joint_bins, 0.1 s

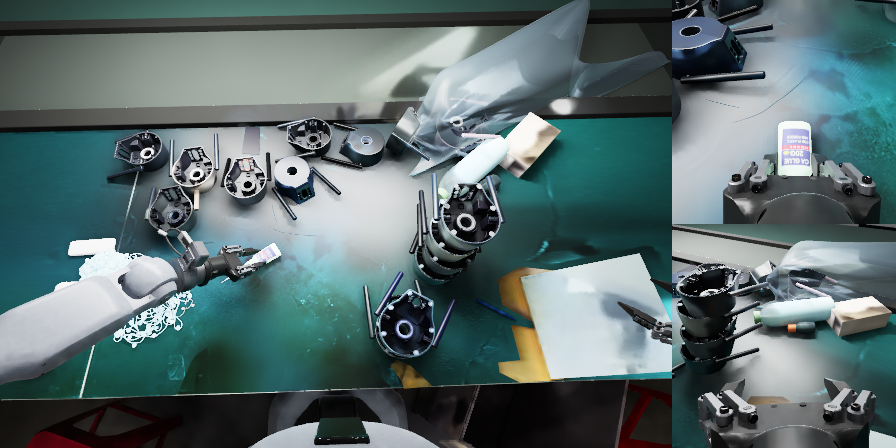R joints -124 39 109 93 40 -25 -77, 295 -573 251, 72 38 -58, 46 -89 0, 90. L joints 145 21 -74 -102 -66 3 14, 460 200 18, 38 -59 -71, -84 -54 0, 37. Camera 186 4 867, 40 -1 -92, -3 -100 0

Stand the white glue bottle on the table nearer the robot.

128 128 128 128 128 128 128 255 124 125 127 125 129 132 130 0
